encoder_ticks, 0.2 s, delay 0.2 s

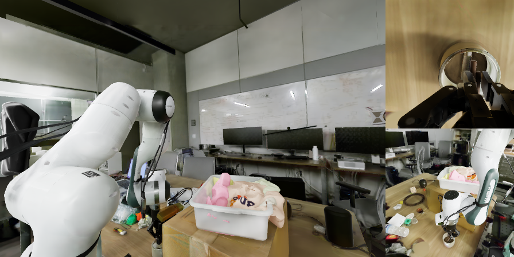R joints 10 36 11 -133 -31 166 -37, 433 217 71, -1 -1 -100, -100 7 1, 14. Camera -99 -391 602, 81 58 1, 58 -81 -5
2160,2453,2177,531,1701,3942,1623,14

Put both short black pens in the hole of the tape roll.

2192,2505,2140,561,1680,3981,1646,0
